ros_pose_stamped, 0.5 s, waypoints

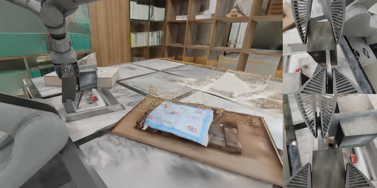R 254 201 210, 17 51 -84, 95 -31 0, 75. L 260 293 216, -16 -48 -86, -95 30 1, 11. Camera 62 -642 433, 57 72 -39, 78 -62 0
right_pose: {position: {x: 0.2536, y: 0.2007, z: 0.2102}, orientation: {x: -0.777, y: -0.563, z: -0.228, w: 0.166}}
right_gripper: {position: 0.0746}
left_pose: {position: {x: 0.2596, y: 0.2928, z: 0.2155}, orientation: {x: 0.573, y: -0.776, z: 0.151, w: 0.216}}
left_gripper: {position: 0.0114}

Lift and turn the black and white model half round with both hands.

right_pose: {position: {x: 0.2523, y: 0.2129, z: 0.2089}, orientation: {x: -0.806, y: -0.521, z: -0.237, w: 0.152}}
right_gripper: {position: 0.0723}
left_pose: {position: {x: 0.2731, y: 0.3044, z: 0.2167}, orientation: {x: 0.533, y: -0.805, z: 0.142, w: 0.218}}
left_gripper: {position: 0.0059}
